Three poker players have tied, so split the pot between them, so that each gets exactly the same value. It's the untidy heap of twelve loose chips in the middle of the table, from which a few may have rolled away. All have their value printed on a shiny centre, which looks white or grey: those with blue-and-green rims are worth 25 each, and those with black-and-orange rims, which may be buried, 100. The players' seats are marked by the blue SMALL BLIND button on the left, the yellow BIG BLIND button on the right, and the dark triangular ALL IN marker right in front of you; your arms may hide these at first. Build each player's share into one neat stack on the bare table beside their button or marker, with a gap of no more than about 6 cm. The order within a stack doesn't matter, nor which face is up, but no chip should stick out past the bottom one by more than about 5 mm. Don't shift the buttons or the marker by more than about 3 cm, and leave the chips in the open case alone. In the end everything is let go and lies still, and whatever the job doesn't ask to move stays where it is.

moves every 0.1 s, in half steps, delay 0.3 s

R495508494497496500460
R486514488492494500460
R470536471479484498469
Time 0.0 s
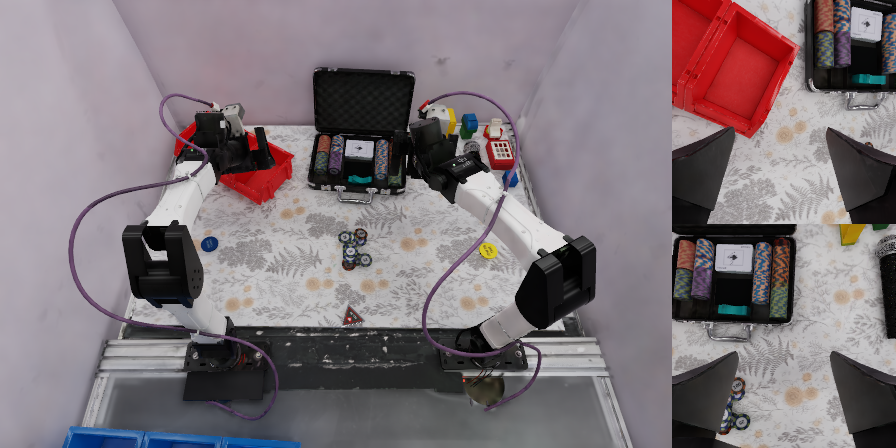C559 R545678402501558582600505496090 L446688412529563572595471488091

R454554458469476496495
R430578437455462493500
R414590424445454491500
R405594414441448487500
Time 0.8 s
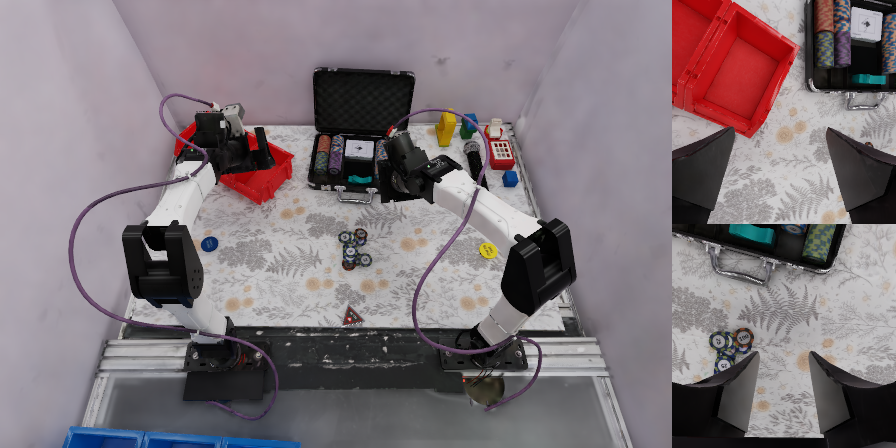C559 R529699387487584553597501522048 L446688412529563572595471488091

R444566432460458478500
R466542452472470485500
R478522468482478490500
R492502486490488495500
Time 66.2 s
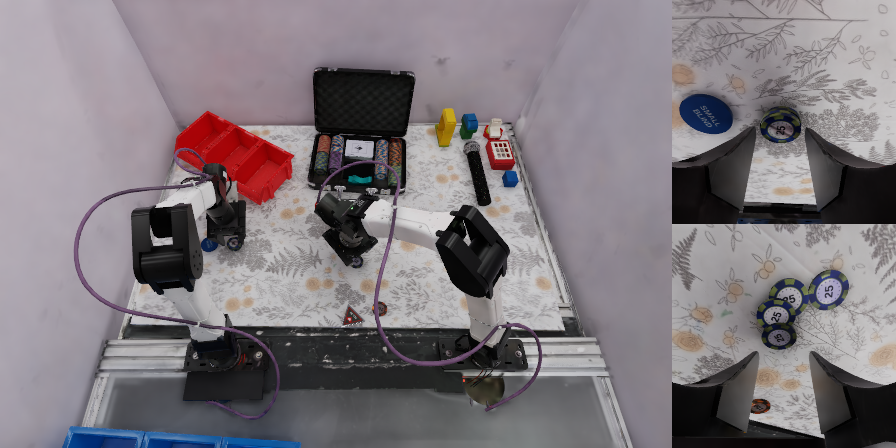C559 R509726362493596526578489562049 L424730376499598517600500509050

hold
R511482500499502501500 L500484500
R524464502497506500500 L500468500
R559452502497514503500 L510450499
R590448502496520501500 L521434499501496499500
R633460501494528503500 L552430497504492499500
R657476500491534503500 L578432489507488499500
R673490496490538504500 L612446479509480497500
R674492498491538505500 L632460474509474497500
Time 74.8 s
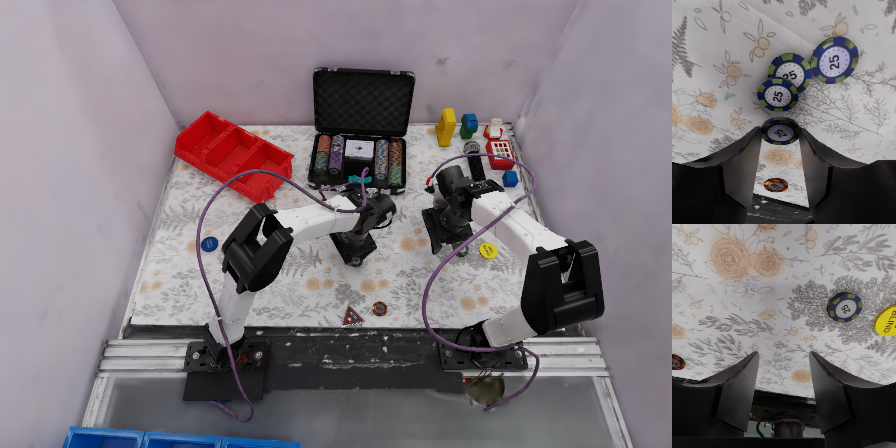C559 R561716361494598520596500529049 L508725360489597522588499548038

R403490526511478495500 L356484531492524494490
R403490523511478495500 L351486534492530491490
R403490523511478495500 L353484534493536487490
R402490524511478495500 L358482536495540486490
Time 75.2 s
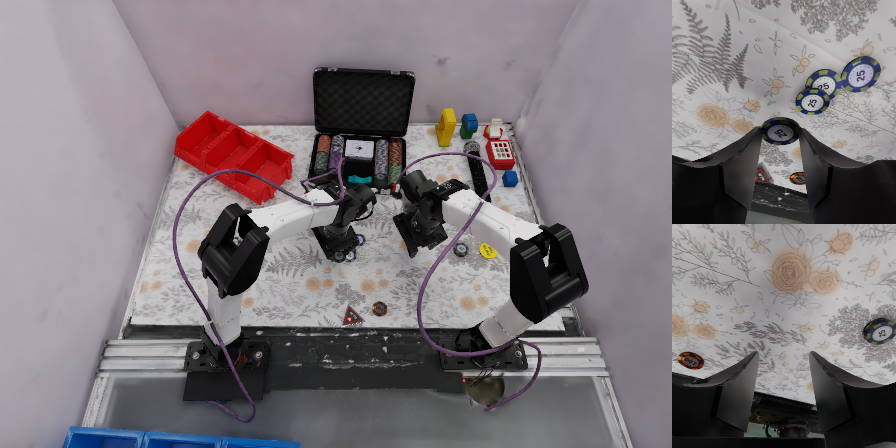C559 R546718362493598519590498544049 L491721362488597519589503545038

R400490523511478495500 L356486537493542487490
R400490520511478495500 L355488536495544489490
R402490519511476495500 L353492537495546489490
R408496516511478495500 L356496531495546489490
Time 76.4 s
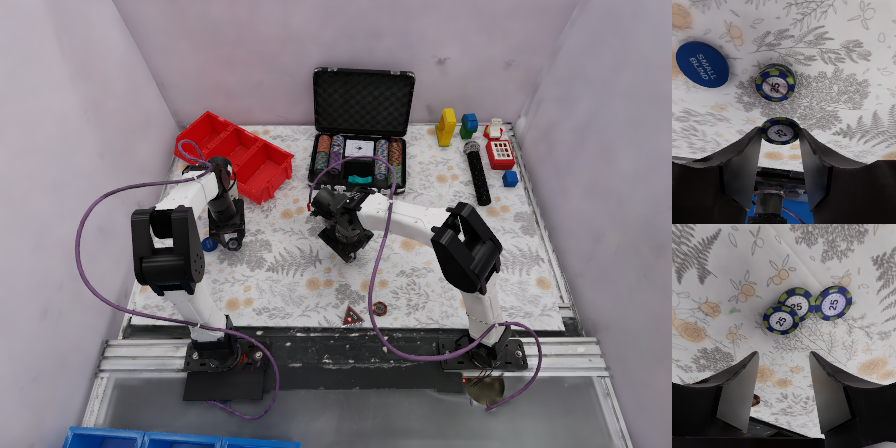C559 R506725363491598520567491573049 L425722370495600504599504514038

R491482517508498500500 L501496521506506492490
R491484517508498500500 L501496521506504492490
R491482517508498500500 L502494523506502492490
R494486514507498499500 L501496521506502492490
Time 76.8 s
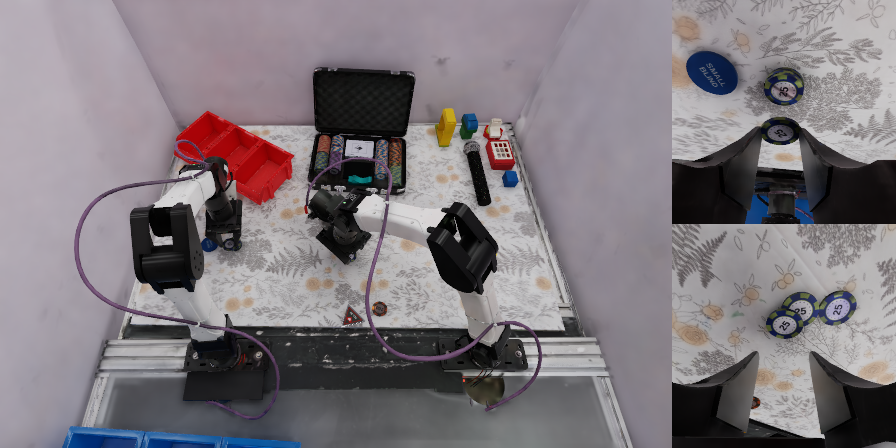C559 R506726363492598520567490574049 L424722370495600504599504509038

R497492508 L501498516503502494490
L501502507
R504502499
R504502496
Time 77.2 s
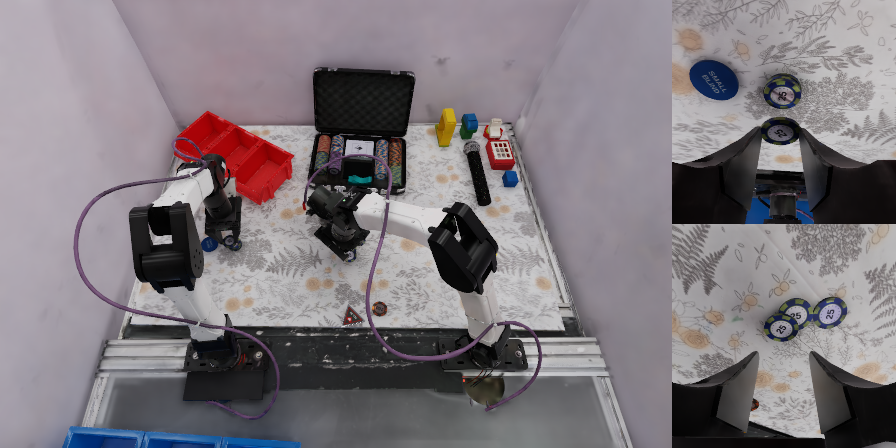C559 R504723365491597524566488574049 L424721373499600506600501509038

R504502496
R503500494
hold
hold
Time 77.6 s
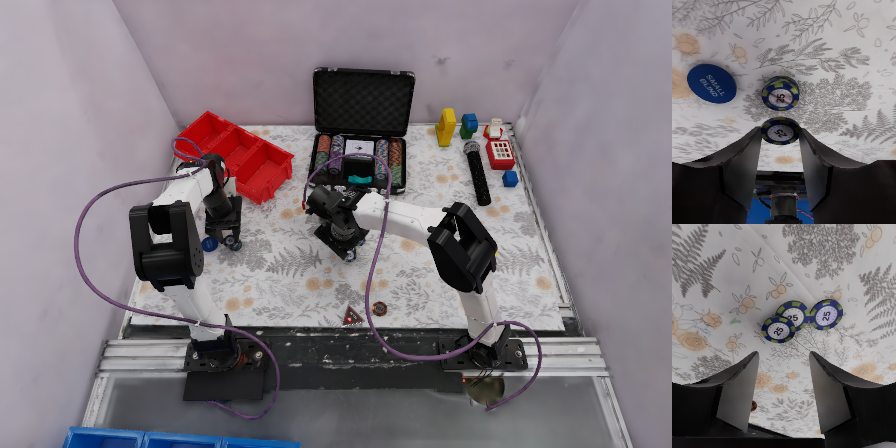C559 R505723366491597524566487574049 L425722373500600506600500508038

hold
hold
hold
hold
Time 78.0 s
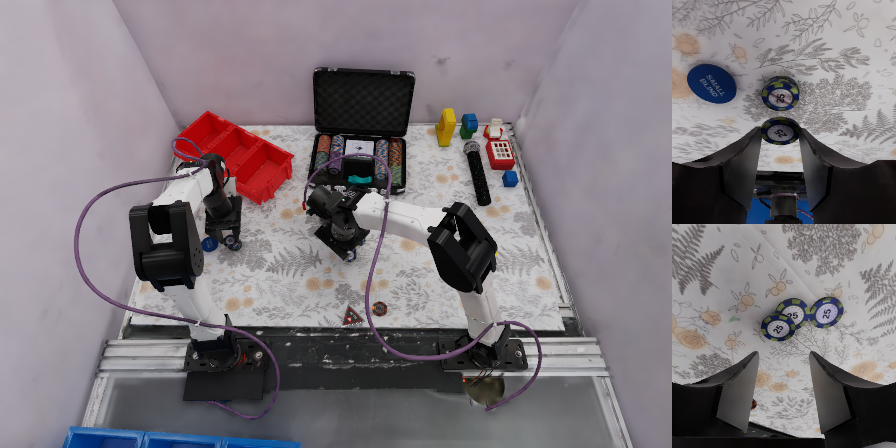C559 R505723365492597524566487574049 L425722373500600506600500508038

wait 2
R499504501499506501500 L500508503
R499510501499512501500 L500518506503498500490
R497520500499518501500 L501526510
R496526498496526501500 L501532507
R493532501497528500500 L501536501
R491532505499526501500 L503536497
R491528505500520503500 L502534493
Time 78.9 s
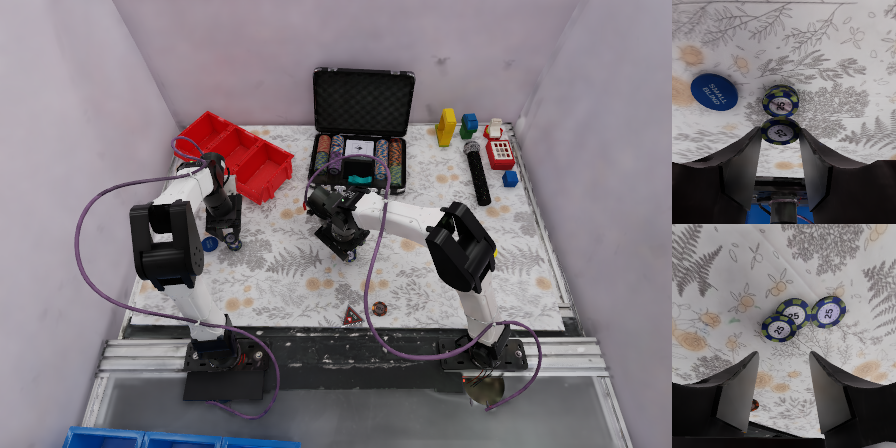C559 R505725365494597523569488571049 L424723376500600510600500508038

R491520508503514503500 L503530489
R488514511504510504500 L503526486
R487514510504506504500 L503524486
R488512511504506504500 L502522484493500498490
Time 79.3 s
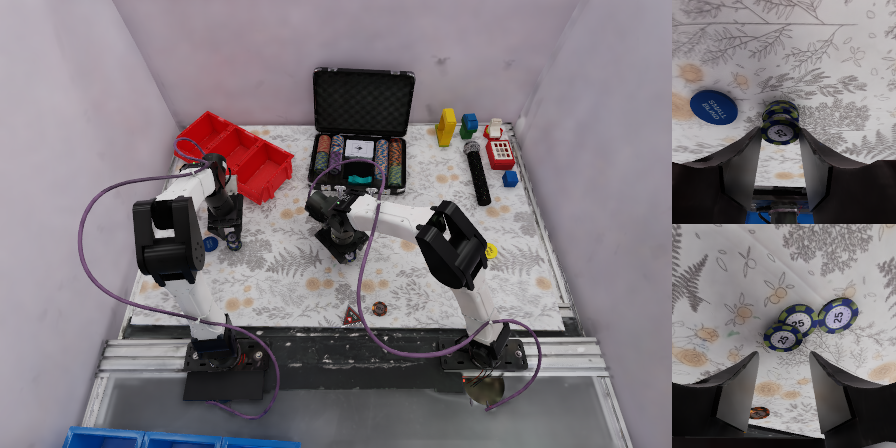C559 R505730364497598521575488565049 L424726378500599510600500508038

R490510510504506504500 L503522483493500498490
R490508510504504504500 L505518482493500498490
R491506508504504504500 L502516482
R491506508503504503500 L502514482
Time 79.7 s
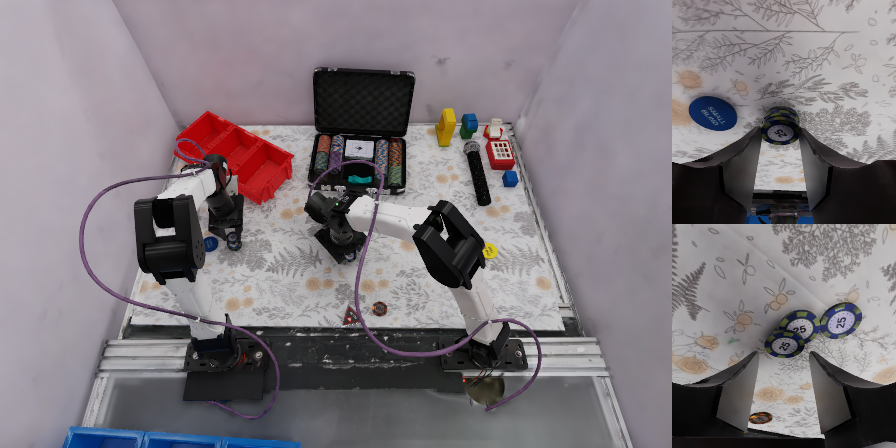C559 R504731365497598521576488564049 L424727378500599510600500508038

R493506507 L502514482
R493506507 L503512483
R493504507503504503500 L502508487
R493500507504504504500 L502504493
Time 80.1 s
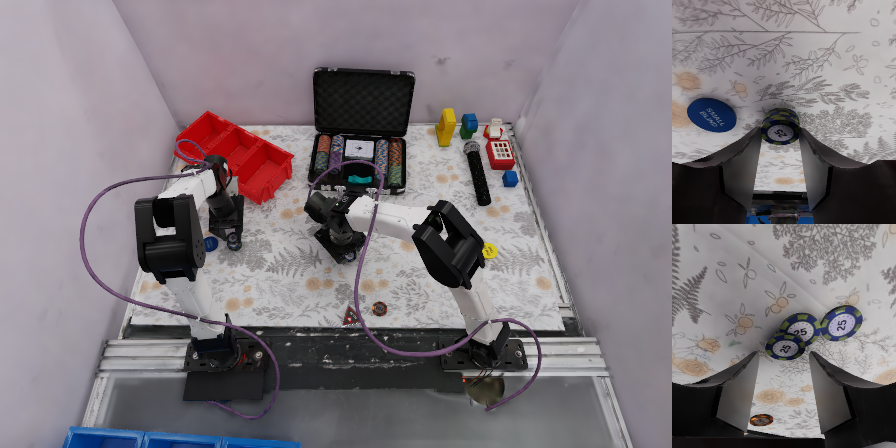C559 R504732365497598521576489564049 L424728378500600509600500508038

R494500505
R497500503
hold
hold
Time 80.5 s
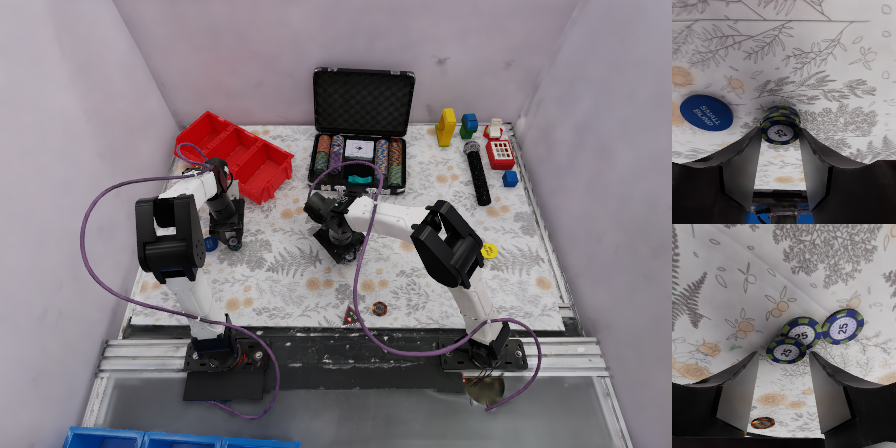C559 R503732366496597523577489563049 L424729376500600508600500508038

R504500496
R504500496
R504500496
R506500497
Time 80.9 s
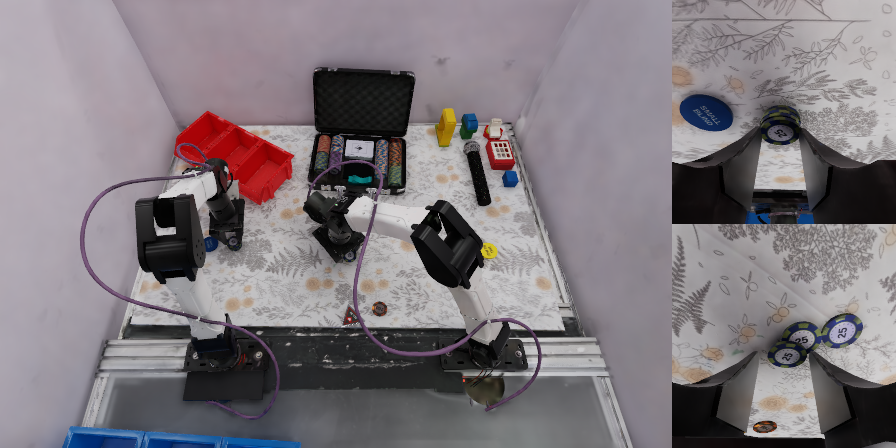C559 R503732366495597524578489562049 L424729376500600508600499508038

R506500497
R504500496
R504500496499500499478 L500500500500500500514
R504500496499498499478 L500500500500500500512
R504500496499500499484 L500500500500500500510
R503500497499500499490
R503480497499500499490 L500486500
R503460497499500499490 L500470500
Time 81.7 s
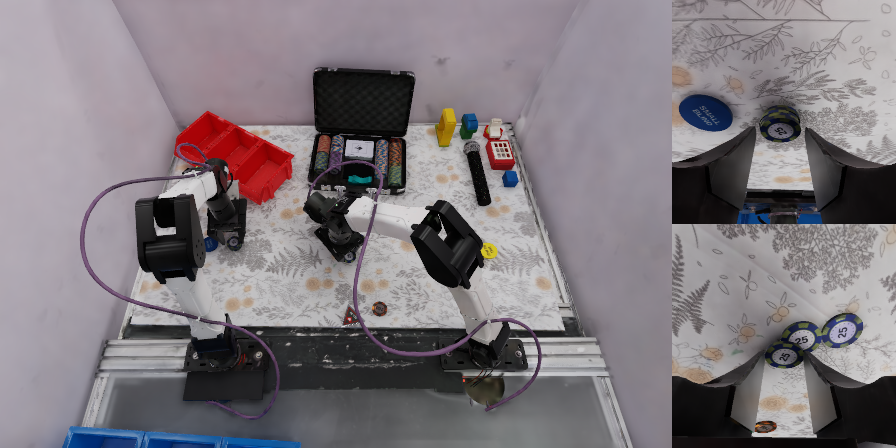C559 R503732366495597523577489562038 L424729376500600508600499508050

R503438497 L500454500
R497416503 L500436503
R494410500503494506490 L500432508
R496414493503488506490 L500434508507500502500
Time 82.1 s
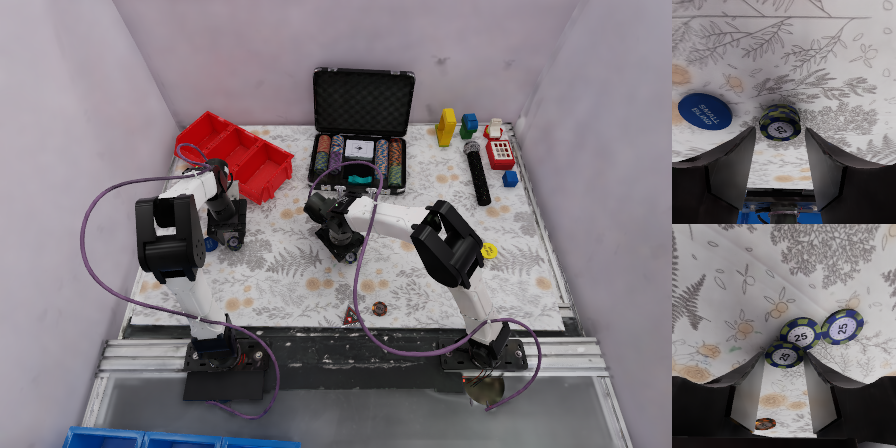C559 R505732365498598521577488562038 L424729375500600505600499508050

R512436466498470504490 L511446503506502500500
R521456447494456503490 L521456502506506500500
R536472416489434503490 L551462504507516502500
R541482398484418501490 L579466502508524500500
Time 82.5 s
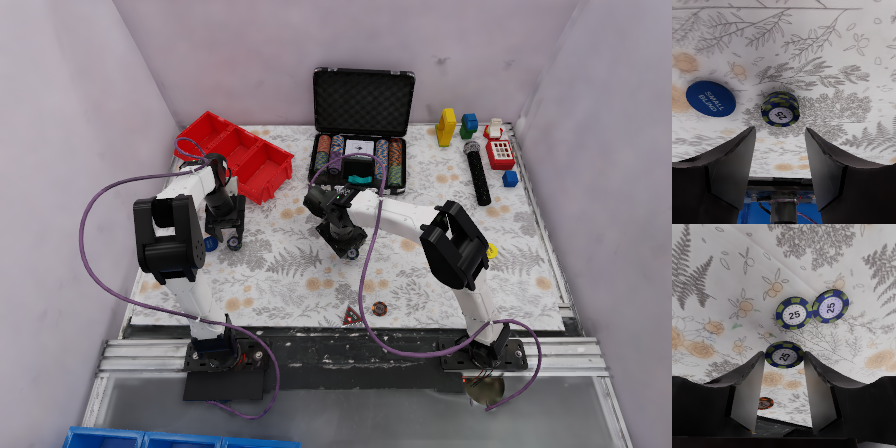C559 R505722364497597522576488564038 L424724375500600505600499508050

R540486388483406502490 L619466500508536500500
R536486389484402504490 L640468497508542500500
R534498393484402504490 L653472490506546500500
R533506398486404502490 L657474489506546500500
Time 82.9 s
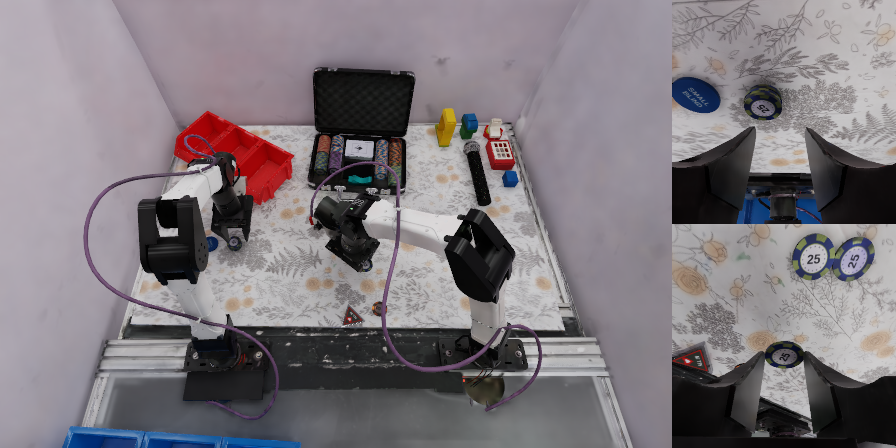C559 R515720349495599513552491585038 L434723375501600505600499497050

R525518413487416501490 L657474494506546500500
R519526427489426503490 L657480497504544499500
R507524449490446504490 L656488496503544500500
R498520466491460505490 L655494489500544503500
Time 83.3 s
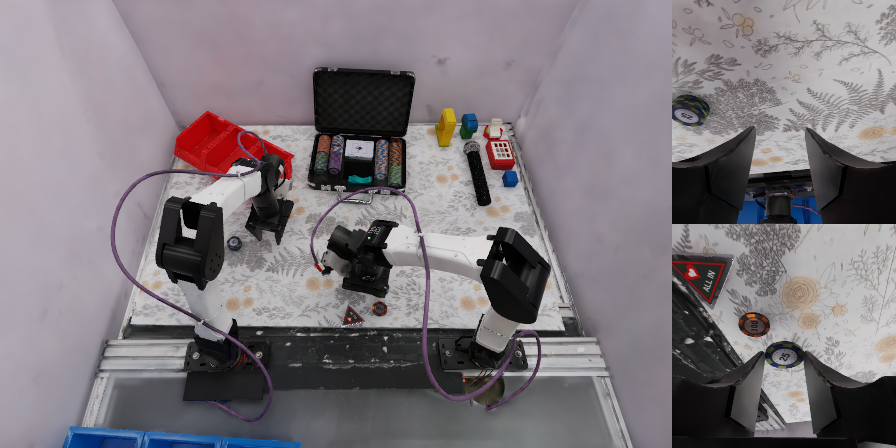C559 R524721332495600504510496599038 L459720372503600506595499469050

R488508484494476508490 L650498487500544503500
R483502491495484510490 L645504487501544501500
R483498494497490508490 L619516489501538501500
R485496495496492507490 L598522490500532503500
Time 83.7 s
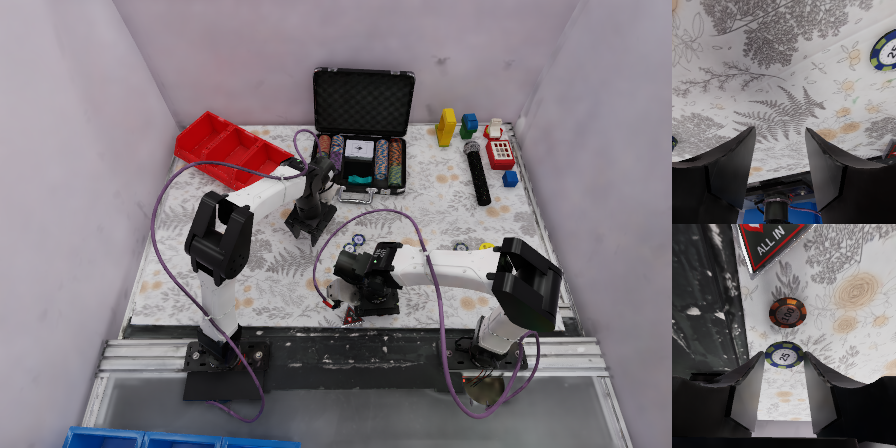C559 R527725326497600500489500599038 L484721371505600506584499446050

R486496494496494507490 L567518495500524503500
R487498495494494505490 L548512498500518500500
R487498495496494507490 L527500499501512499500
R489496497497496506490 L517490500501510499500
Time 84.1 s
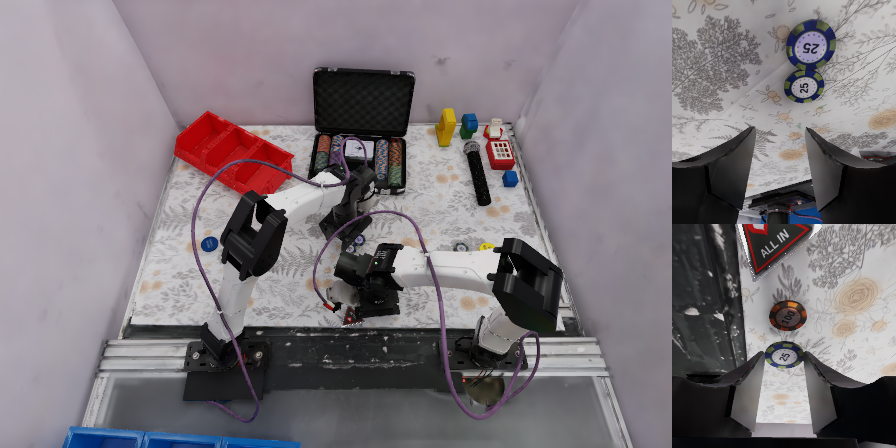C559 R526725326496600500487499599038 L501726370505600504574499433050

R492496497 L516486502504508499500
R494496500 L514486503504506499500
R496498501 L513488502501506499500
L513488502501506499500
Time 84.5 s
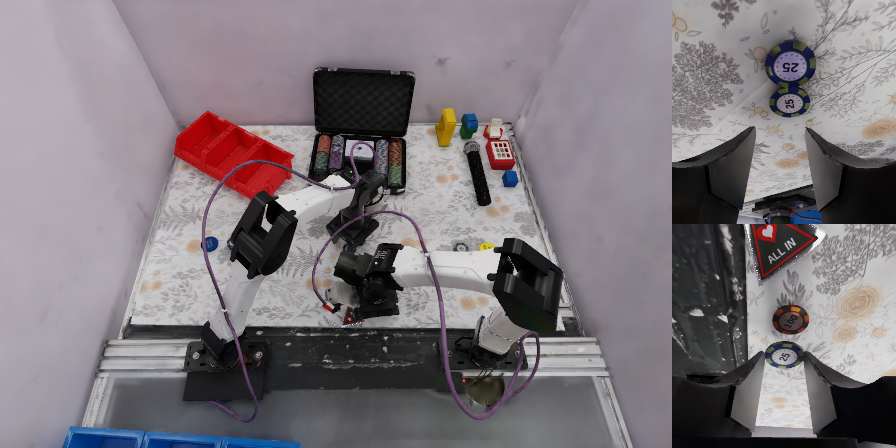C559 R525725325494600498485501599038 L503728369504600503572499430050

L511490500501506499500
L506496497
L502500496
hold
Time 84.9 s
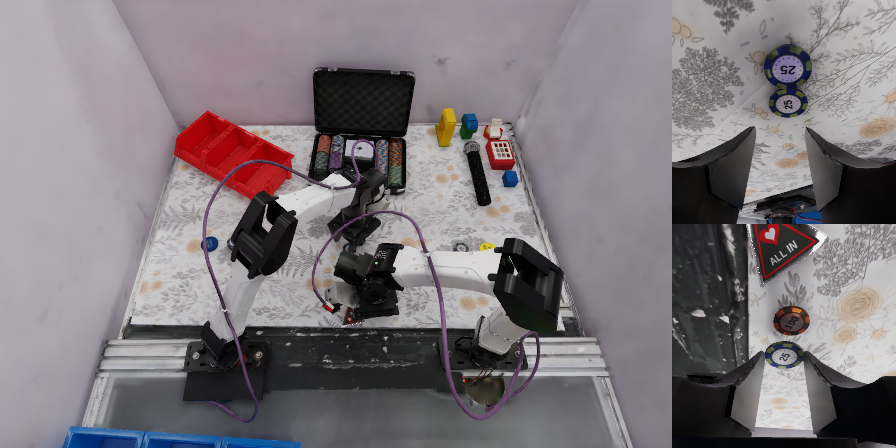C559 R525725325493600498484501599038 L504726370506600505571499429050

hold
hold
hold
hold
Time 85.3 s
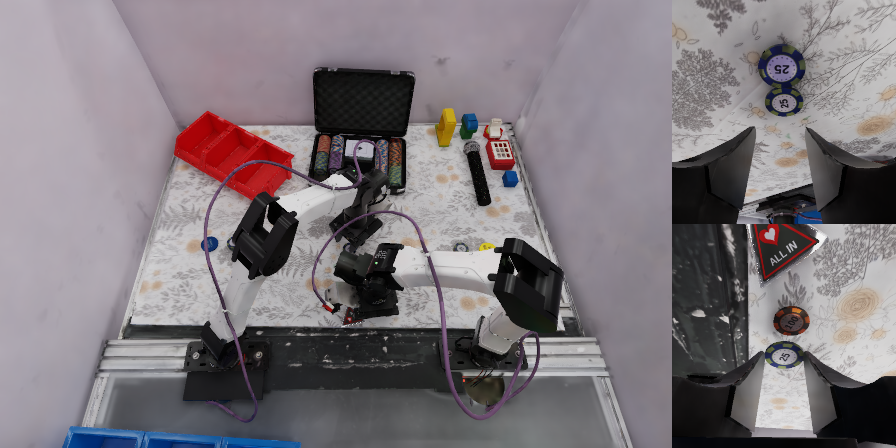C559 R525725325493600498484501599038 L504726369505600504570499428050

R493508504 L503508503501500499500
R487516504500500503490 L507518504503500497500
R483524505498500504490 L511528506
R482532504 L514536506504500496500
R487538501 L513538505
R493538498 L510534502
R496532498 L507528502
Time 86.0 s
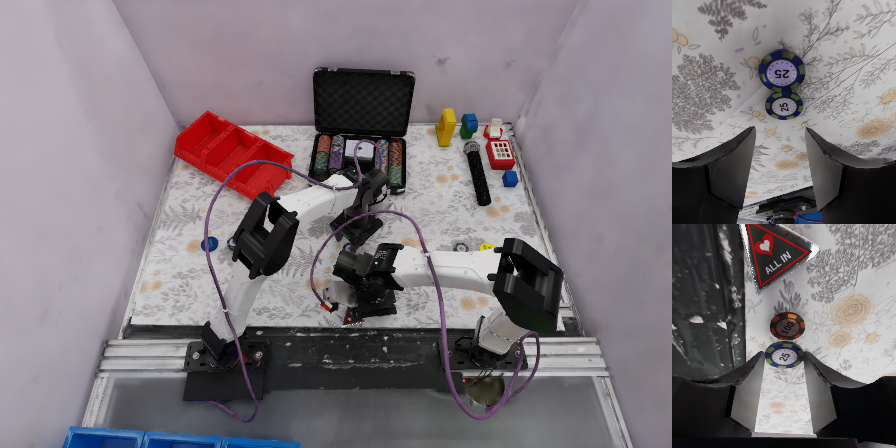C559 R522726326490599499484499599038 L505728370506600505570499428050

R500530497 L504526502
R504528496 L503524500
R506528495 L501522499
R509526492496500496490 L500520497
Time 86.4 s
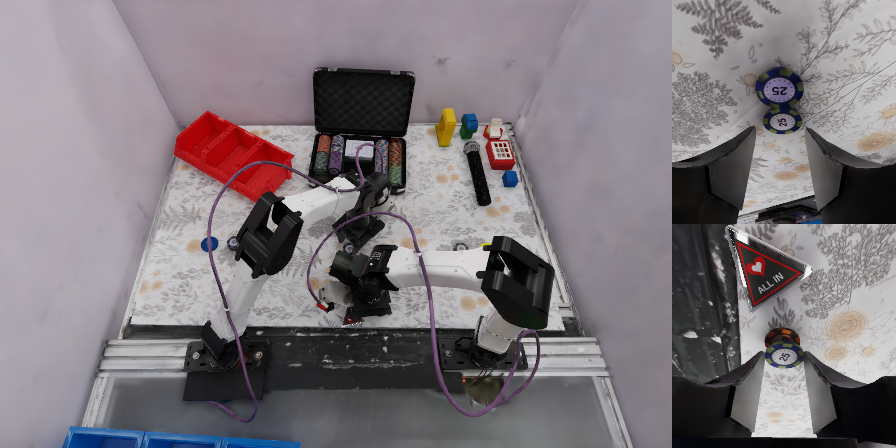C559 R520728327489599499484499599038 L507731371507600506569499428050

R510524493496500496490 L499518496
R513524490495500494490 L499516496
R516522491495500494490 L499516496
R517524489493500493490 L499516496
